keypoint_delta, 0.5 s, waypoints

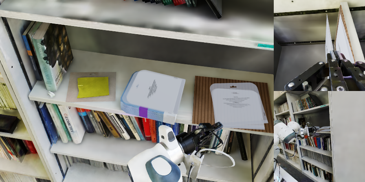R 265 867 637, 87 -5 49, 2 100 7, 2. Camera 1354, -1 73 68, 100 1 0

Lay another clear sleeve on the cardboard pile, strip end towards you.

R501520500501508501500499499
